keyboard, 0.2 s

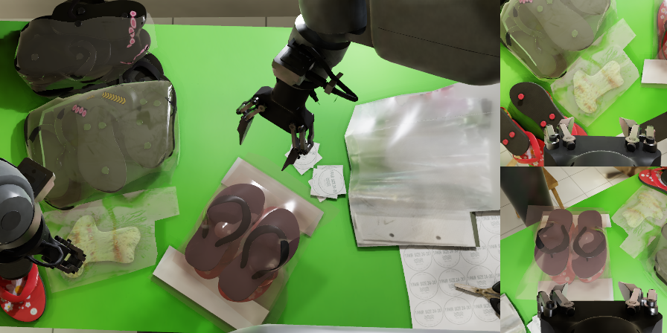R 20 928 251, -27 87 -42, -84 0 54, 78. L -287 921 99, -2 100 -3, 87 0 -50, 71. Camera 1086, 0 97 24, 100 0 0

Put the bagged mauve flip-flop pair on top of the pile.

R> d3 r1 w4
